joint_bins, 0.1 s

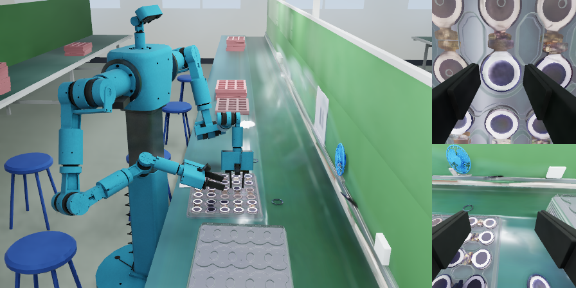R joints 99 -69 25 116 -41 -55 -118, 418 -189 166, 87 35 -34, 37 -93 0, 68. L joints -108 -99 150 -99 -13 103 5, 402 79 35, 7 -20 -98, -94 -33 0, 45. Camera 938 -1680 900, -32 88 -34, 94 34 0

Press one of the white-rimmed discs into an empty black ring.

128 128 128 128 128 128 128 240 128 128 128 128 128 128 128 156
